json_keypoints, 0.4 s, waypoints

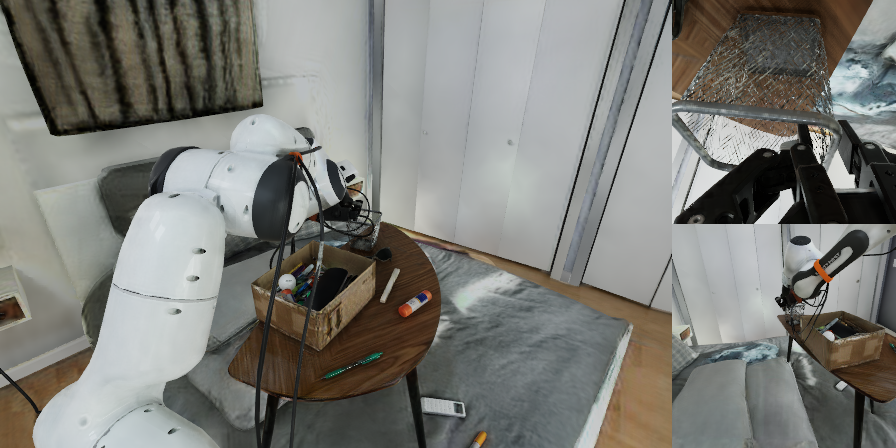R 789 215 95, 58 -2 -82, -16 98 -13, 26. Camera -52 -343 590, 72 53 -45, 57 -82 -5
{"arm": {"points": [719.9, 216.9, 193.4, 792.6, 192.6, 98.3, 785.5, 237.3, 92.3]}}

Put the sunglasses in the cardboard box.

{"arm": {"points": [712.9, 210.6, 231.2, 783.4, 188.0, 134.0, 776.8, 233.7, 129.7]}}
